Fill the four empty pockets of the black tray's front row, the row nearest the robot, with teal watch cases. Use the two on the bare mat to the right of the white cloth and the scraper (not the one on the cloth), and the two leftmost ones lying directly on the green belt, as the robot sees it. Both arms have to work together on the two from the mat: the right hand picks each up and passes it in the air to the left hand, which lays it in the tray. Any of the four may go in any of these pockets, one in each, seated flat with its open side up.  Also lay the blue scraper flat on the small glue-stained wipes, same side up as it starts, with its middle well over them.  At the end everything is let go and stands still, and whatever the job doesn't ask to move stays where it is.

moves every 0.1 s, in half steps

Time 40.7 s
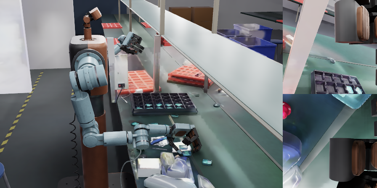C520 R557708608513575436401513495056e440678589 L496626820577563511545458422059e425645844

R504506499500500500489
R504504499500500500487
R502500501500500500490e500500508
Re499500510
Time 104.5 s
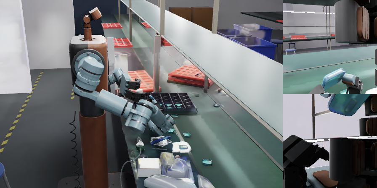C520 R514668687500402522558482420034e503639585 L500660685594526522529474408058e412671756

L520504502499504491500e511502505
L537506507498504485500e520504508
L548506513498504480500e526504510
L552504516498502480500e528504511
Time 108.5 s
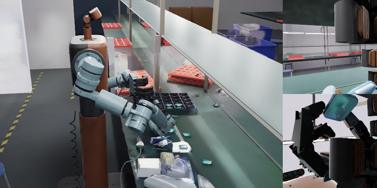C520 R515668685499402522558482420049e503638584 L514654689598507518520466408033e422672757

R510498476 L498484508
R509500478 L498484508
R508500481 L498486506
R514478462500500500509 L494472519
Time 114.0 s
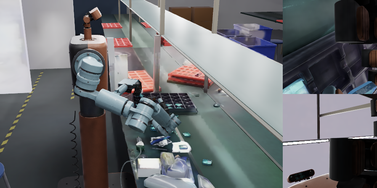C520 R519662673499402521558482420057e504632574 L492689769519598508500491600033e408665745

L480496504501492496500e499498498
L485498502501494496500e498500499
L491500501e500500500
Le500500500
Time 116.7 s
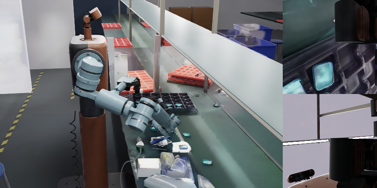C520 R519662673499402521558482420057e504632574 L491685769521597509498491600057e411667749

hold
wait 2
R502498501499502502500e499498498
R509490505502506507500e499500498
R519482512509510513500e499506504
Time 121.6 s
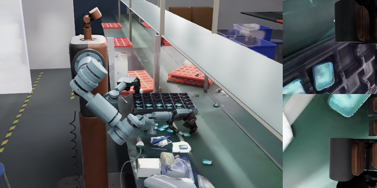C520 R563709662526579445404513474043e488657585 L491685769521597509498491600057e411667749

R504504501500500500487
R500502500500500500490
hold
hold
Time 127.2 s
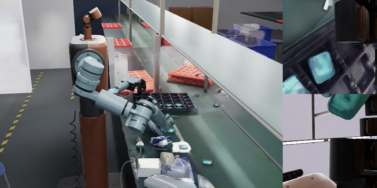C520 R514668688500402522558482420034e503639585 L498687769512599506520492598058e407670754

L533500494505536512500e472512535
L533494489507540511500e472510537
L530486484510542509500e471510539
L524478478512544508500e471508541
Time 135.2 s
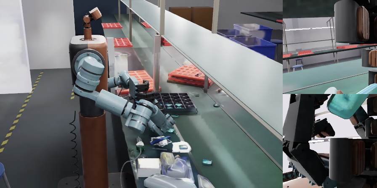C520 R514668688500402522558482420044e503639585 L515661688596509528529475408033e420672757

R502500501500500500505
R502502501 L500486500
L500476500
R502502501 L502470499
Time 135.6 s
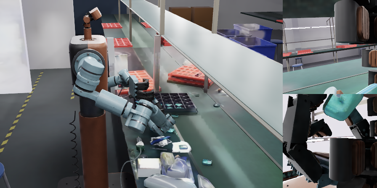C520 R514669688499402522558481421049e503639585 L514659688596511527529475408033e421671757

L502478501
R505500489 L499480504
R507498477 L496482507
R510498474 L498480508
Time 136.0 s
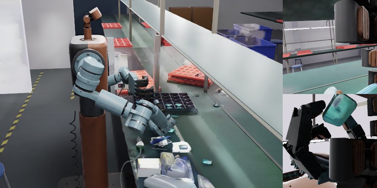C520 R515668685500402522557482420049e503638584 L514655689596510527529475407033e422671756

R510498476 L498482508
R507498477 L498482508
R506500481 L498486506
R514478462500500500509 L503472518
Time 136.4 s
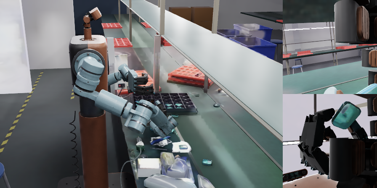C520 R517667680500402522558482420052e503637580 L513651690596511527528475407033e424671756

R520456441500500500509 L507458531
R517470459 L508470521
R506494487 L505490506
hold
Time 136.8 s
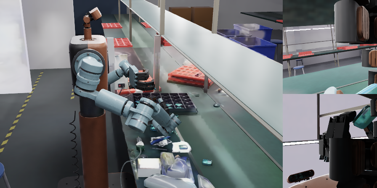C520 R519662673499402521557482420057e504632574 L514647694596510527529475408033e427670756

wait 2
Le502500499
L504500501499498504500e501500498
L509502505494494505500e498500499
L515500507492490506500e494502500
L518506510489488509500e494500498
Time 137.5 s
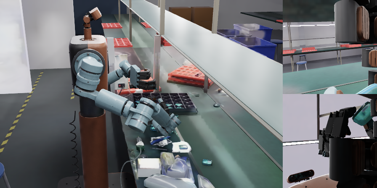C520 R519662673499402521557482420057e504632574 L517647695594515532535472411033e427670756

L523506513486484510500e492500498
L524508516483482514500e492500498
L528508519481480515500e492500498
L528512523480478517500e490500497
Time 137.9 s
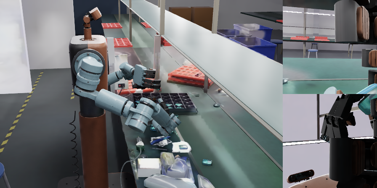C520 R519662673499402521557482420057e504632574 L523648699586530542551465421033e425670755

L530514526478474516500e488500498
L531518528476472518500e486502498
L530522532473472519500e486500498
L531524537471470518500e484500497
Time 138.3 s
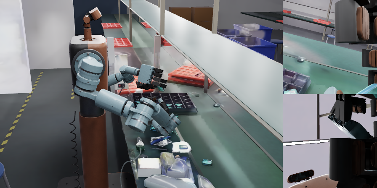C520 R519662673499402521557482420057e504632574 L530652707570551551571460442033e422671755

L527528540469468520500e484500497
L524532543467466519500e482500497
L523534547468466517500e482500497
L521538548466466517500e483500495
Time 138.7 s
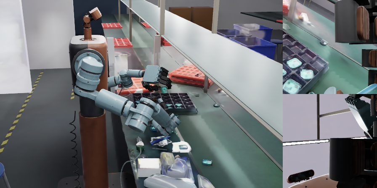C520 R519662673499402521557482420057e504632574 L535659716548572551588460473033e419671754

L515540553466464517500e483500495
L509542553464462516500e482500497
L505540558465460512500e482498497
L501544559465460510500e481498494
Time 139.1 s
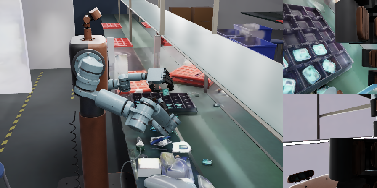C520 R519662673499402521557482420057e504632574 L537668729526589538594468511033e415670753

L494546559465460510500e483498495
L489544562467460506500e481496492
L483544562465458504500e481496494
L478542564472458502500e483496495
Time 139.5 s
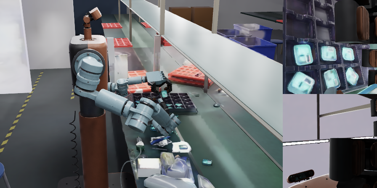C520 R519662673499402521557482420057e504632574 L534677742514597520586479547033e411670752

L473540561471460499500e482496497
L466538563473458498500e482496497
L462534562476458497500e483496495
L457532558479460494500e483496495
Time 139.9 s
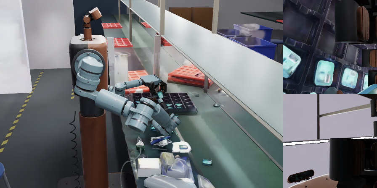C520 R519662673499402521557482420057e504632574 L527684756513599504565489575033e407669751

L453528559481462492500e482496497
L449524556484462491500e482496497
L446520552486464490500e484496497
L445518548488466490500e484496497
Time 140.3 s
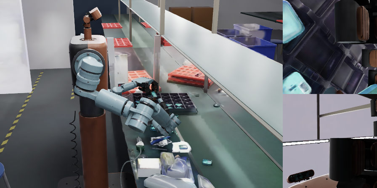C520 R519662673499402521557482420057e504632574 L516689768521598497541494591033e404668750

L444514546491466489500e487496496
L443508541495470488500e486496498
L445506537497472489500e486496498
L446504532497474489500e489496496
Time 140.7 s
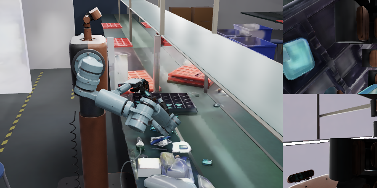C520 R519662673499402521557482420057e504632574 L504691777531595498518496598033e401667750

L449500528499476489500e490496497
L453498525499478489500e490496497
L458498521501482490500e492498500
L464498516502486492500e492498500
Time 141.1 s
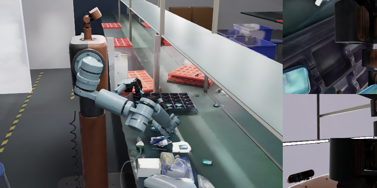C520 R519662673499402521557482420057e504632574 L494690782539592503503495600033e399667749

L469498513502488494500e494498498
L474496509502490494500e496498499
L482496505501492496500e498498499
L491500503e498500499
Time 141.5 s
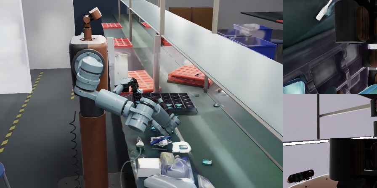C520 R519662673499402521557482420057e504632574 L489689784542591507496494600033e398666749

Le498500499
hold
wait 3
L502510501
L504522501
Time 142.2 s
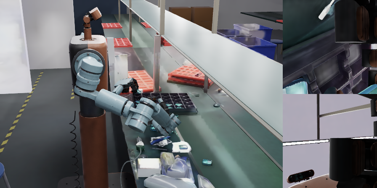C520 R519662673499402521557482420057e504632574 L489691783542591507497494600033e399667749

L506526502
L505528504
L504520501
L502510501
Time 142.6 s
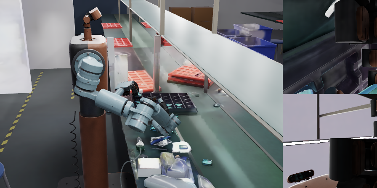C520 R519662673499402521557482420057e504632574 L490695783542591507497494600033e401667750

L502506501
L500504500498500499513e505506512
L500502500498500499513e504508514
L501500498501500498515
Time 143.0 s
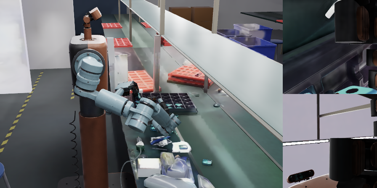C520 R519662673499402521557482420057e504632574 L490696784542590507496495600043e401668751

L497500495501500498512
L497486497500500500506
L498472499
L500442500500500500508
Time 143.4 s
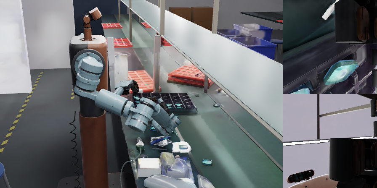C520 R519662673499402521557482420057e504632574 L489692784542591507495494600052e400668751

L500418500500500500508
L500450500
L501488498
hold
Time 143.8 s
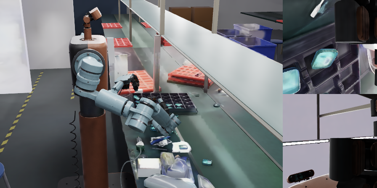C520 R519662673499402521557482420057e504632574 L490683783542590507496494600057e398667751

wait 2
L501504502501502502500e496502507
L504512507501508509500e492508519
L510520516501516517500e487514536
L515526519504522522500e482518551
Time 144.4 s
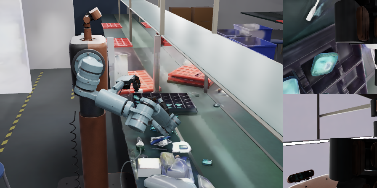C520 R519662673499402521557482420057e504632574 L491687786533594505505493600057e397669756

L519528519506528527500e482520564
L522526515511536531500e481518574
L526520512513542531500e479516583
L525514506518548531500e481512588
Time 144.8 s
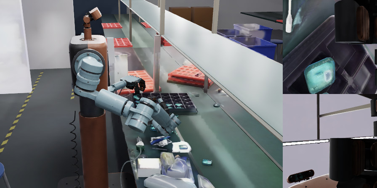C520 R519662673499402521557482420057e504632574 L496692789511599507534490593057e393672771

L525504495521550527500e484506591
L519496487524550524500e489502589
L516488482523550520500e491496585
L511486478524546516500e494492575
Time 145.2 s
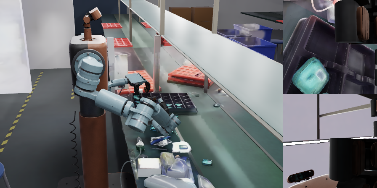C520 R519662673499402521557482420057e504632574 L500692785498597524568484571057e390672789

L507486477522540511500e496490561
L504488480515530507500e499492546
L501492490509516505500e500494527
L499496498504506501500e501498511
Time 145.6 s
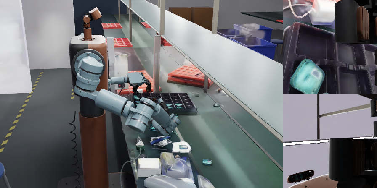C520 R519662673499402521557482420057e504632574 L501690782498594533581482556057e390671797

L501498498
hold
hold
hold
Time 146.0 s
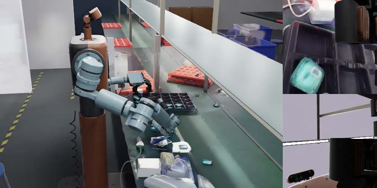C520 R519662673499402521557482420057e504632574 L501690782498594533581482556057e390671798

L499502502500500500529
L499502504500500500529
L501502504500500500513
L501502504
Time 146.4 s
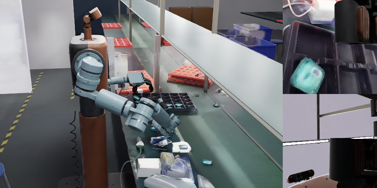C520 R519662673499402521557482420057e504632574 L501690782498594533581482555085e390671798

L499502504
L499502504
L501502504
L500504506
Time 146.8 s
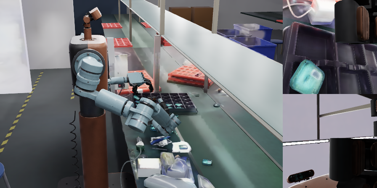C520 R519662673499402521557482420057e504632574 L501690783499594533581482555085e390670799

L498504506
L499502504
L501502504
L501502504
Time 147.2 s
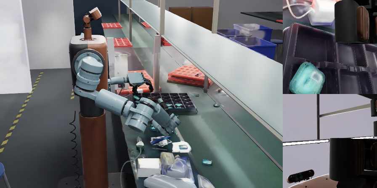C520 R519662673499402521557482420057e504632574 L501690784499594533581482555085e390670800

L499502504
L498502506
L500502506
L501504504
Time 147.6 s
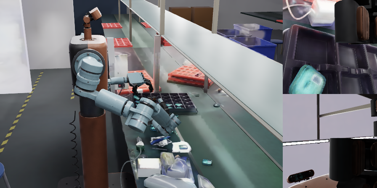C520 R519662673499402521557482420057e504632574 L500691785499594533581482555085e389670801

L499504504
L499502504
L501502504
L500502506
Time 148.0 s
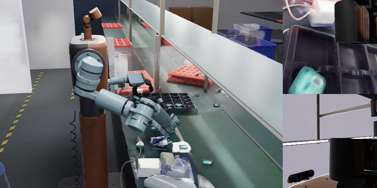C520 R519662673499402521557482420057e504632574 L500691785499594533581482555085e389670802

L498502506
L499502504
L499502504
L501502504
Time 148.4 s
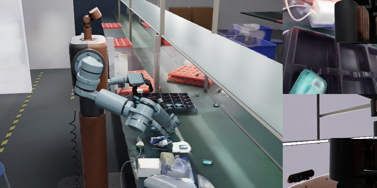C520 R519662673499402521557482420057e504632574 L500692786499594533582482555085e389669803

L501504504
L500502506
L498502506
L499502504
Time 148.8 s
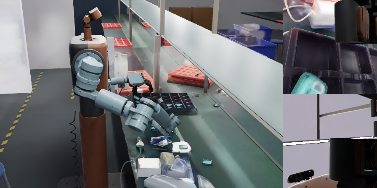C520 R519662673499402521557482420057e504632574 L500692787499594533582482555085e389669804

L499502504
L501502504
L501504504
L499502504
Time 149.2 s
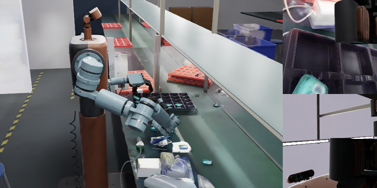C520 R519662673499402521557482420057e504632574 L500693788499594533582482555085e389669805

L498502506
L500502506e507498512
hold
L502502501
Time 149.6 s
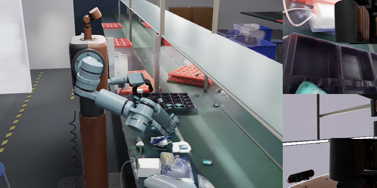C520 R519662673499402521557482420057e504632574 L500693790499594534581481556085e390668807

L500506500
L500506500
L500504500
L500504500
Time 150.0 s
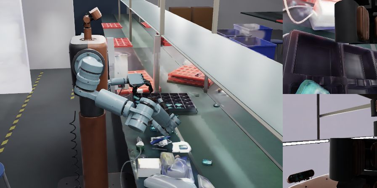C520 R519662673499402521557482420057e504632574 L500694790498594533581482556085e390668807

L500506500
L500506500
L500504500
L500504500
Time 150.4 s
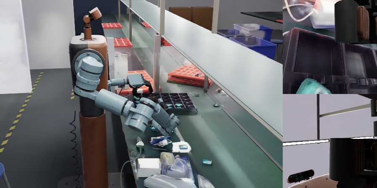C520 R519662673499402521557482420057e504632574 L500695789498594533581482556085e390668807

L500504500
L499504502
L499504502
L500506500
